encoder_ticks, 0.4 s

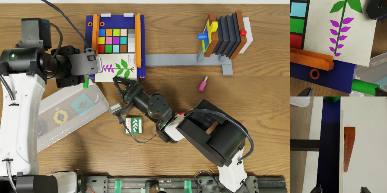R joints 47 119 41 79 -3 -92, 336 120 138, 65 76 0, 0 0 100, 25. L joints 3 84 85 -68 23 84, 333 207 242, 38 -36 -85, -93 -16 -34, 40. Camera 22 31 890, 33 -1 -94, 0 -100 1
2588,3400,2513,2944,2015,1003,25,2084,3009,3019,1278,2311,3003,40

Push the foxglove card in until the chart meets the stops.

2587,3384,2476,2969,2013,1001,26,2053,3019,3030,1273,2276,2981,40
